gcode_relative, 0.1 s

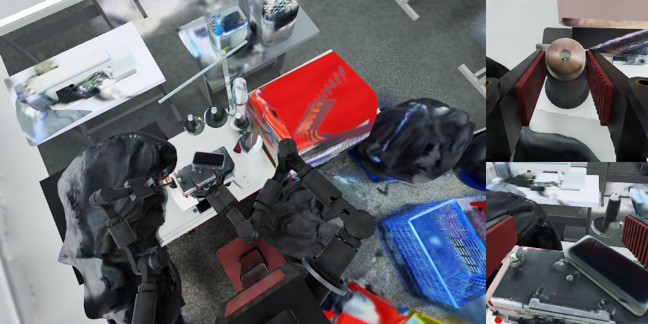R 521 -31 392, 93 14 -33, 15 -99 0, 85. L 628 144 193, 3 -65 -76, -100 -5 0, 34. Camera 231 -78 1467, 21 -13 -97, -51 -86 0

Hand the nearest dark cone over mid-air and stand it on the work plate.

T1 G91 G1 X0.0 Y0.0 Z0.0 A0.0 B0.0 C0.0 S85.3
T2 G91 G1 X0.0 Y0.0 Z0.0 A0.0 B0.0 C0.0 S17.6
